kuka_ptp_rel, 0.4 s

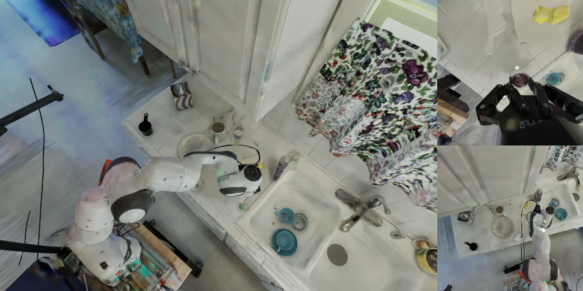R joints -2 31 -30 -106 24 134 95, 566 -307 281, 2 1 -100, 67 -74 1, 44. Camera 240 -392 1438, 36 28 -89, 61 -79 0

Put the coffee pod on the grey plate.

PTP_REL {A1 0.29, A2 0.18, A3 -0.31, A4 0.12, A5 0.01, A6 -0.15, A7 -0.03}
GRIP(4.5)
